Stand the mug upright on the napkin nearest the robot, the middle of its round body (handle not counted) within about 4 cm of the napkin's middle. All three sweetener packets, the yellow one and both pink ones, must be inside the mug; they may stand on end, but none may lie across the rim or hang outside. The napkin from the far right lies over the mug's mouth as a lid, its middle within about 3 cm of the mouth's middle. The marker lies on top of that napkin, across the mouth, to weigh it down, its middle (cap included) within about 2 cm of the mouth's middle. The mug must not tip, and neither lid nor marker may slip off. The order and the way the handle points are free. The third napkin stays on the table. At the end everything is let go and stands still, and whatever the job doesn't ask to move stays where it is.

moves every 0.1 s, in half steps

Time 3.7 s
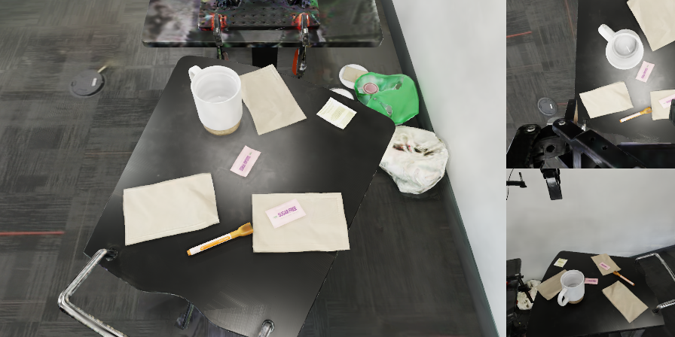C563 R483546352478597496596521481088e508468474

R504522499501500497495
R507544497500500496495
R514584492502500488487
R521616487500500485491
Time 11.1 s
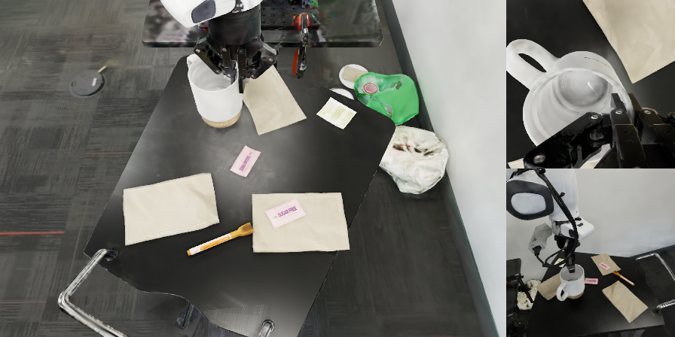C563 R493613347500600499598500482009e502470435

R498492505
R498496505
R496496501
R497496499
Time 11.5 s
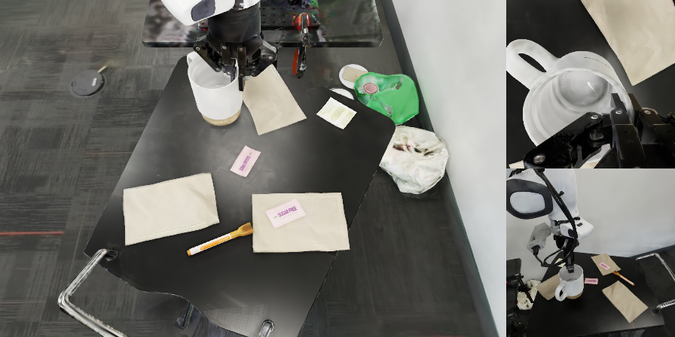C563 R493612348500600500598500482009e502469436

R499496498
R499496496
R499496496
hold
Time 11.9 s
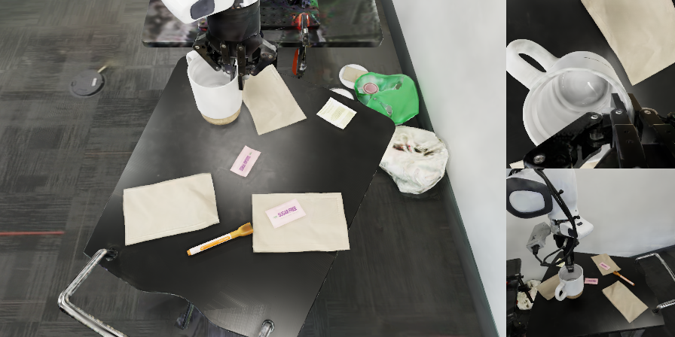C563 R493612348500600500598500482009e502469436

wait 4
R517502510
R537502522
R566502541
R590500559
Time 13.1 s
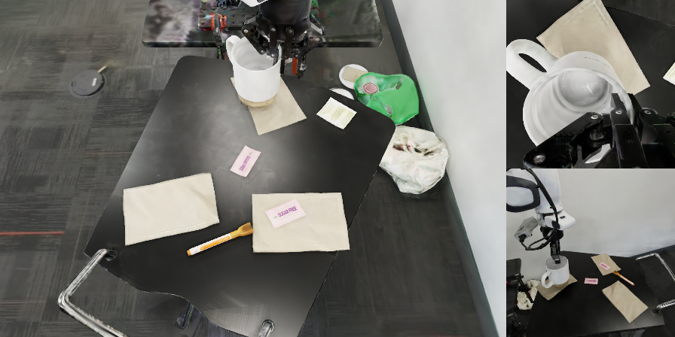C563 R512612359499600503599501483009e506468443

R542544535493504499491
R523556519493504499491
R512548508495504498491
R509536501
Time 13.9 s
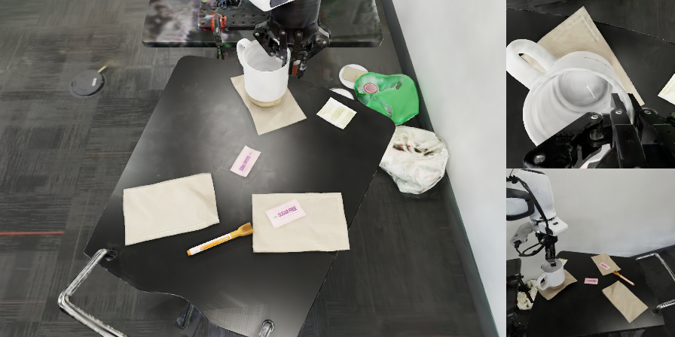C563 R516618363500600501598501482009e507468441

R507512495
R504512500
R503508503
R501504502
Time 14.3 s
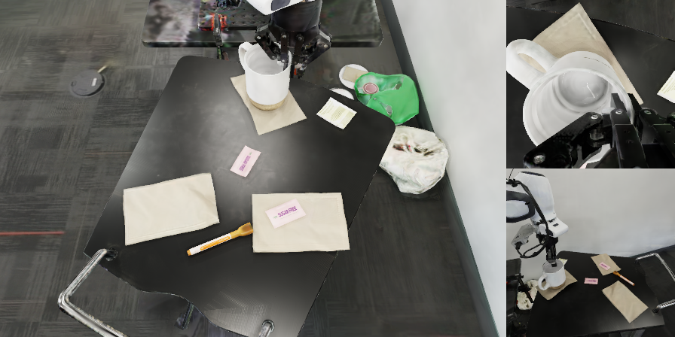C563 R516620362500600500598500481009e507469439

hold
hold
R501500502500500500521
R501500502500500500521
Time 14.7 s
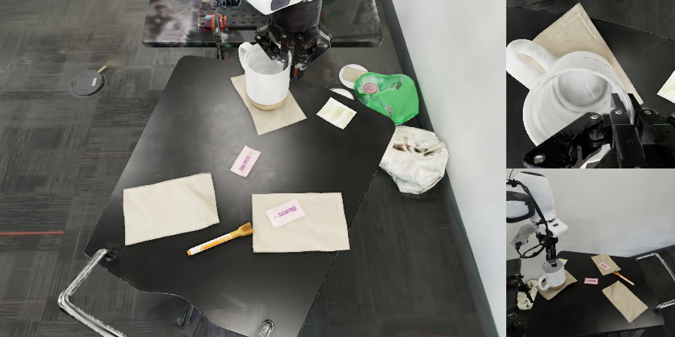C563 R516620362500600500598500481014e507469439

R501500502500500500521
R500502504500500500511
R498502505
R497500503
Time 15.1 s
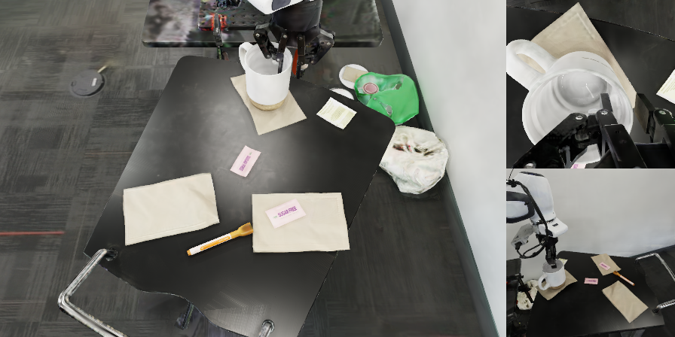C563 R516620362500600500598500481030e507468440

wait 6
R500472500
R500446500
R507402497
R518366497502502499500
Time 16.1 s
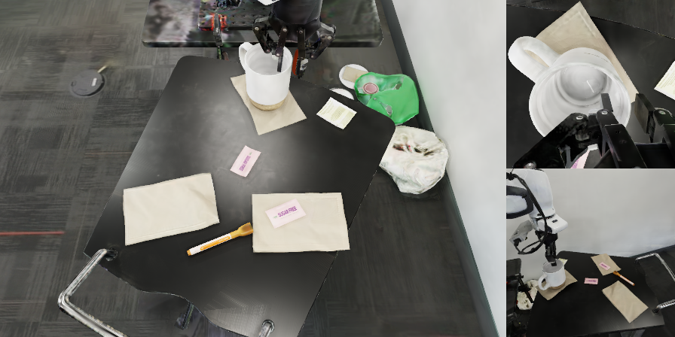C563 R516614361500600499598500481030e507468444

R565388479502518499500
R609426465502534499500
R640486457504546499500
R655534451506550498500
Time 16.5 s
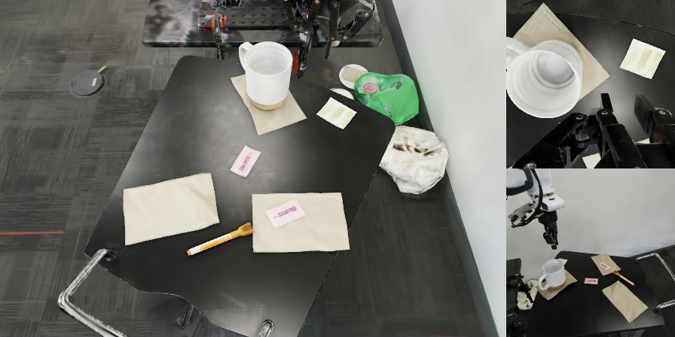C563 R529602357499600496594499465030e509467451

R636582452510552498500
R613618449508552499500
R580624453508544499500
R559620459507536497500
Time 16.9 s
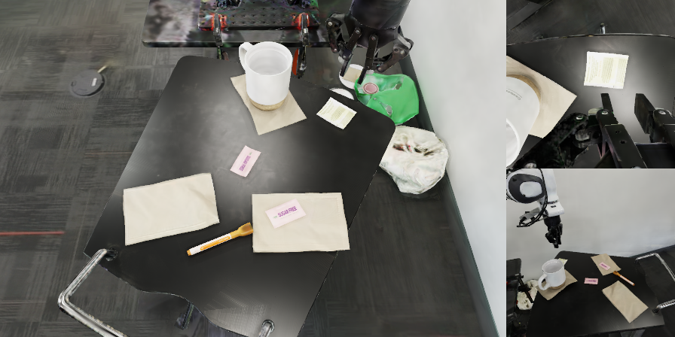C563 R544614352499600498583500444030e512470435

R538584470506522498500
R525548475504512499500
R514522481502506499500
R509506486
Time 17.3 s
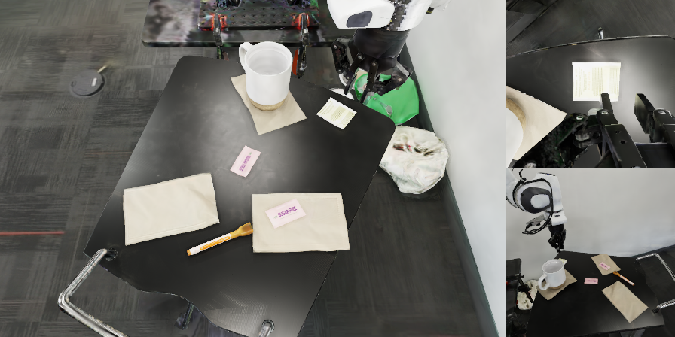C563 R547622350500600500578500438030e513474425

R508502488
R507504491
R506506493
R503506497
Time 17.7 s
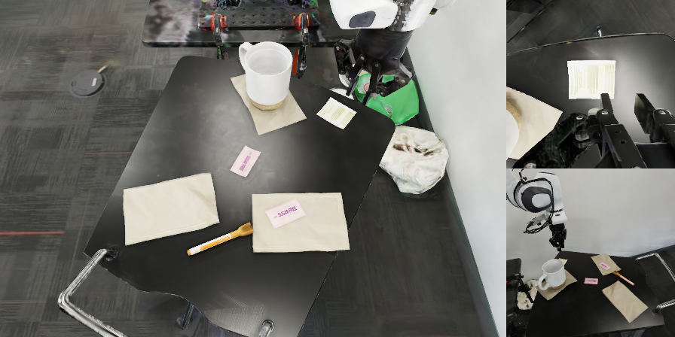C563 R548622349500600499578499438030e514474424

R502506499
R500504500
hold
hold
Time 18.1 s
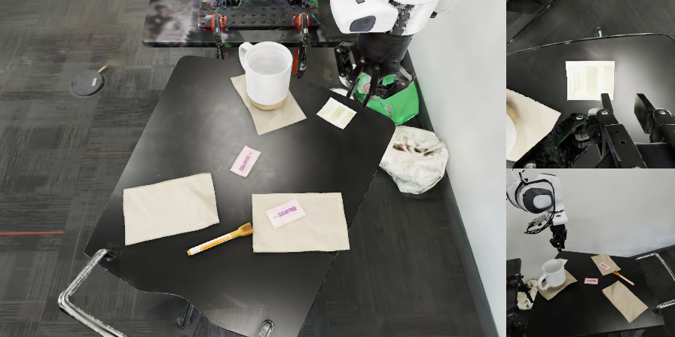C563 R549623348500600500578500438030e514475423

hold
hold
hold
R497498503
R497498503
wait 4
R501524497
R502550495
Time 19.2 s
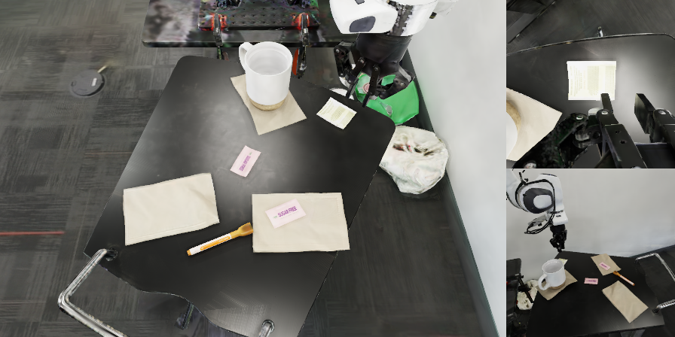C563 R548623349499600500578501438030e514475422

R504580494
R509604490
R510602492
R510590494
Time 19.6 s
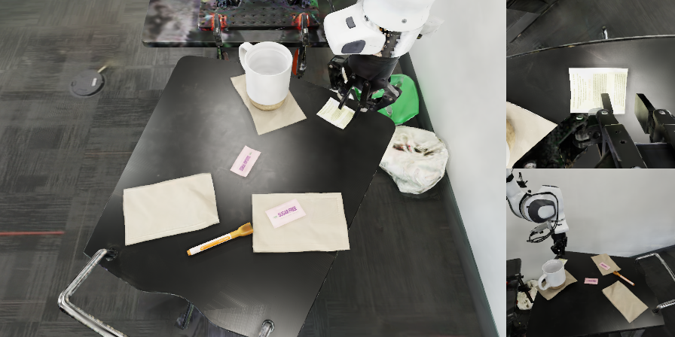C563 R547634350498600501578502438030e515479415

R510560492
R511534489
R513514489
R513506489494500496500
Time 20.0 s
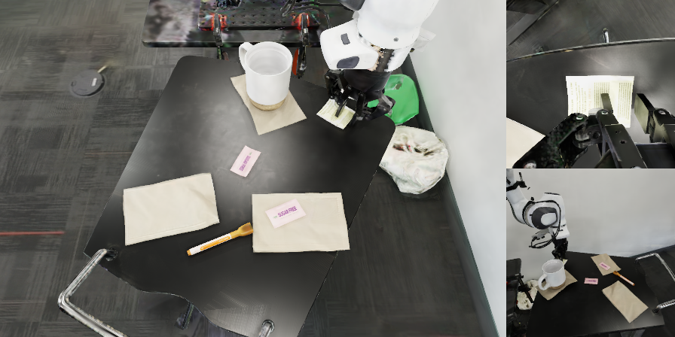C563 R547639349499600502578502438030e516483410

R512506491
R507506495
R504508499
R501506502
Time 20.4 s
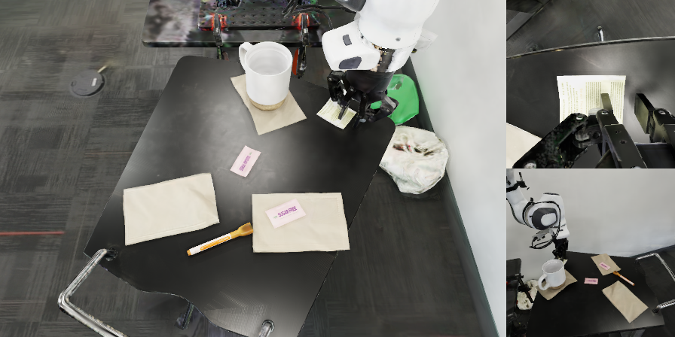C563 R549640348500600500578500438030e517483410

R499504503
R499504503
R499504503
R499502503
hold
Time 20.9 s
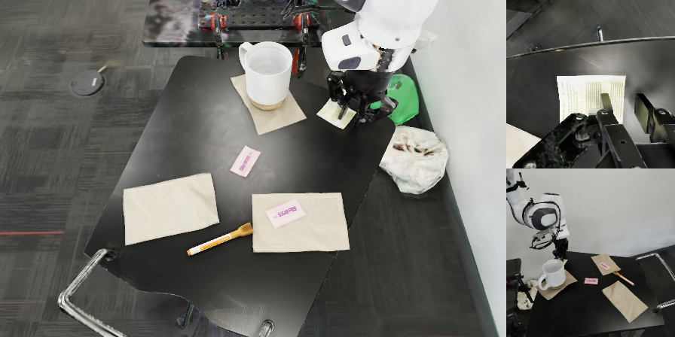C563 R549640348500600499578500438030e517483410

hold
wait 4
R499502503503500501470
R499502503503500501470
R501502502500500500473
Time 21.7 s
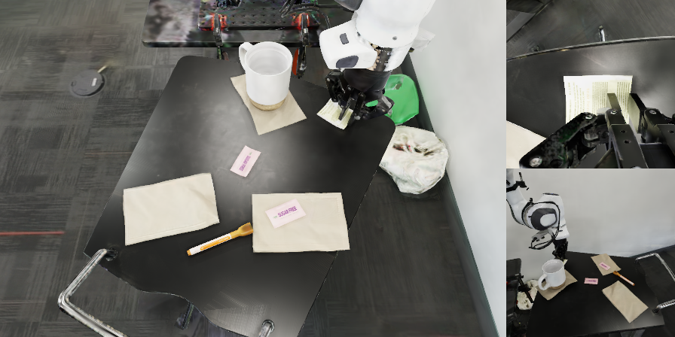C563 R548640349500600499578500438013e517483410

R507504497500500500483
R502506499503500501491
R502504499503500501491
R502504499503500501491
R502504499
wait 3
R502478499
R502452499
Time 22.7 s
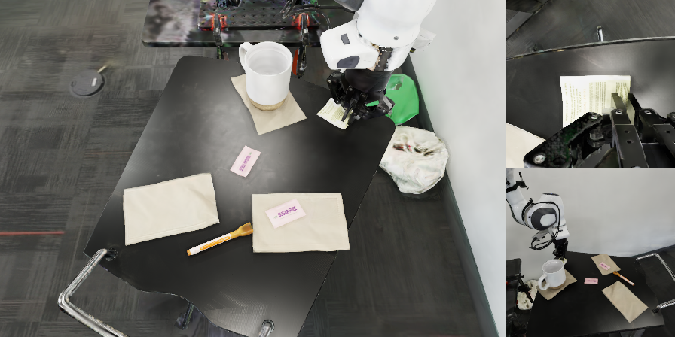C563 R548640349500600499578499438009e517482411

R502410499
R500370500
R488332503500486500491
R478310509498472501491
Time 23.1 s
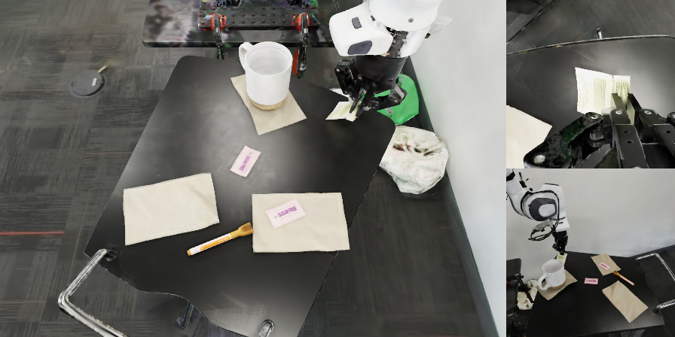C563 R550628347500600500580500439009e515478418

R462302519498458501491
R451302533499450503491
R425320549499442503491
R405338559500436500491
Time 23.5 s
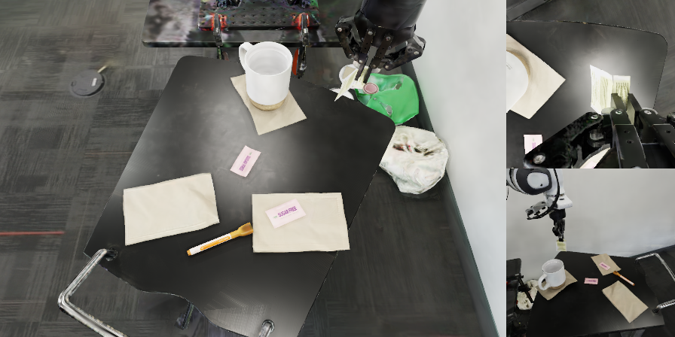C563 R545606347500600500590500457009e512470435

R378378572500434500491
R358412580499436498491
R351442585499440498491
R354458586499442496491
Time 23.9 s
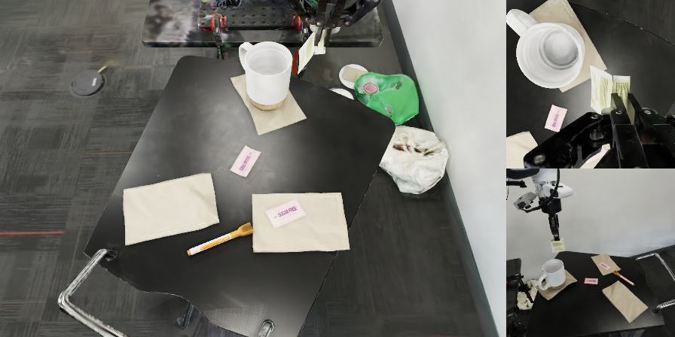C563 R523593355499600501600501490009e508466455

R382466577499452496491
R408470567499460496491
R446472549497474499491
R475474534497482499491
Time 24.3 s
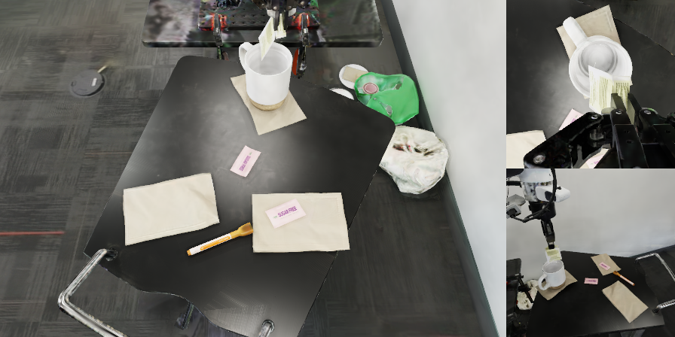C563 R510592361500600501600500506009e505467464

R490476523498488501491
R495478519498492501491
R496478517498494501491
R496478517
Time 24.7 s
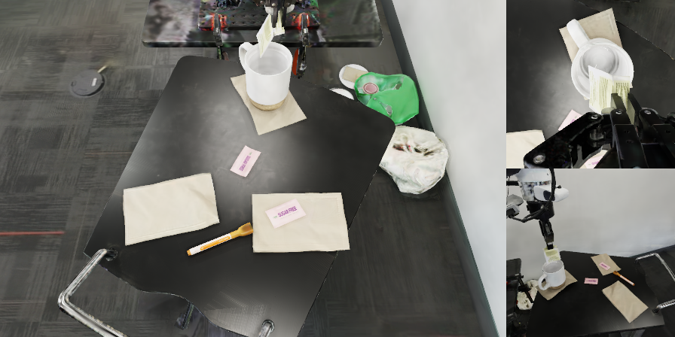C563 R509591363500600501600500510009e505467466

R496480512
R496484510
R496490506
R499496503
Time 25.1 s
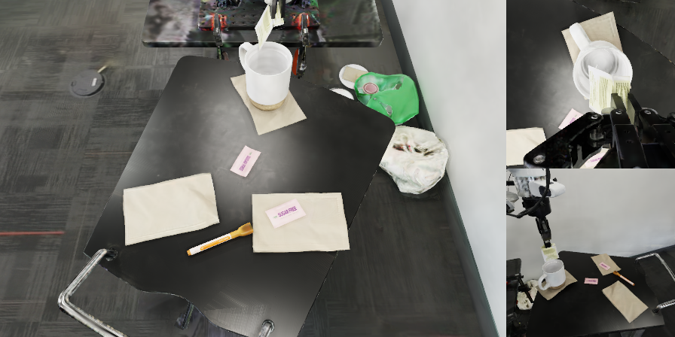C563 R509588364500600499599500511009e505467471

hold
R501504497
R500504496
R500504496
